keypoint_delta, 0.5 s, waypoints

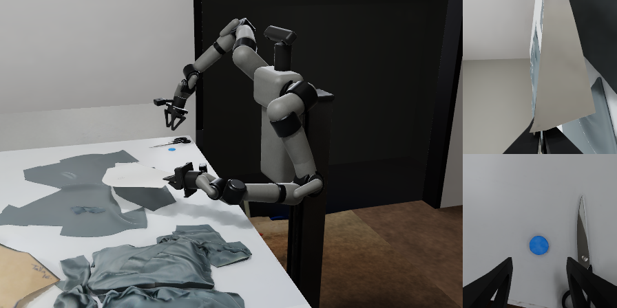R -264 696 2257, -33 93 -19, -50 0 87, 50. L -212 683 1630, -87 17 46, 16 98 -7, 1. Base. Camera 806, 0 34 94, 100 0 0

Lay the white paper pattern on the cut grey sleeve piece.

R500500501498500503501500495 L479513538519496532521505532 B499500499
